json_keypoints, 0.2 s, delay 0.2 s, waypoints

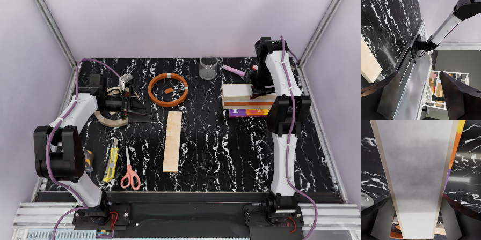R 485 -277 110, 9 -14 -99, -100 -6 -8, 64. L 296 139 213, 8 -97 -24, -17 -25 95, 62. Camera -174 7 949, 52 2 -85, 1 -100 -2
{"right": {"points": [474.3, -260.1, 228.1, 526.4, -274.5, 113.0, 442.7, -279.3, 106.5]}, "left": {"points": [286.8, 255.6, 241.6, 289.4, 129.2, 251.6, 303.4, 149.8, 173.6]}}

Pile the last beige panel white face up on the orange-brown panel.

{"right": {"points": [476.0, -268.9, 208.0, 502.0, -288.3, 90.5, 459.2, -289.5, 89.0]}, "left": {"points": [287.8, 255.3, 242.1, 290.3, 128.8, 252.4, 304.4, 149.6, 173.9]}}
